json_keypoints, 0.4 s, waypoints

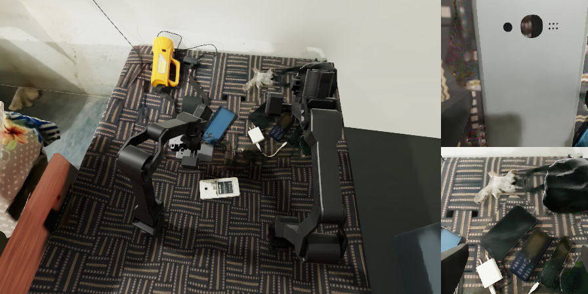R 347 -199 314, 77 2 -64, 2 -100 -1, 86. L 307 115 20, 16 3 -99, 99 -2 16, 86. Camera -164 -16 897, 50 3 -87, 10 -99 2
{"right": {"points": [255.2, -202.1, 390.9, 346.2, -146.5, 314.7, 348.1, -252.1, 313.1]}, "left": {"points": [288.6, 110.4, 138.7, 359.7, 113.6, 28.4, 255.0, 115.5, 12.0]}}

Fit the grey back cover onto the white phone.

{"right": {"points": [255.3, -202.1, 391.1, 346.2, -146.5, 314.7, 348.1, -252.1, 313.1]}, "left": {"points": [289.4, 109.9, 135.9, 352.8, 114.0, 24.4, 263.1, 115.6, 10.5]}}
